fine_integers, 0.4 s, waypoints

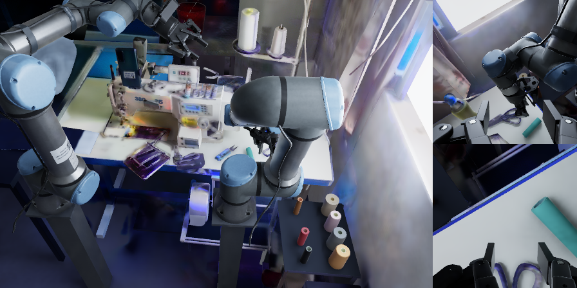R 250 -459 206, -8 0 -100, 55 83 -5, 45. L 313 -188 635, -26 -84 -48, -83 45 -34, 55. Camera -722 -267 1242, 70 1 -71, 4 -100 2
25046,-45863,20603,-8845,-29363,378,4514,31295,-18765,63489,9533,-20246,9797,5495

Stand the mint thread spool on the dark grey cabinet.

28606,-41290,20211,-399,-31161,119,4428,31307,-18763,63460,9543,-20247,9787,5433
